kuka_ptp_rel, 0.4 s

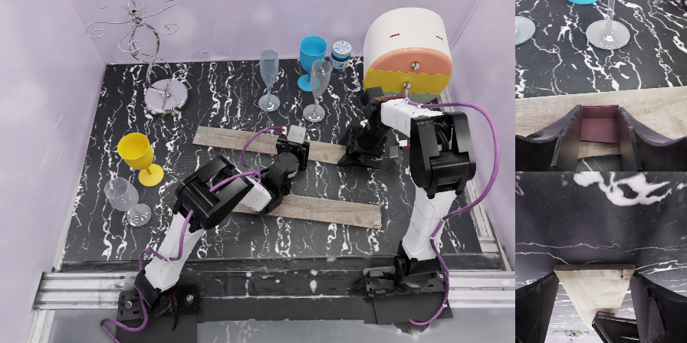R joints 3 114 73 -47 -10 109, 373 -224 12, 4 16 -99, -96 27 0, 69. L joints -52 132 64 59 -28 -7, 405 -91 34, 91 -39 -15, -39 -92 5, 36. Camera -174 47 962, 47 -1 -88, -8 -100 -3

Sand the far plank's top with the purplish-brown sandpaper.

R: GRIP(50.1)
L: PTP_REL {A1 -0.64, A2 1.40, A3 3.24, A4 -2.10, A5 6.46, A6 0.78}
L: GRIP(0.0)
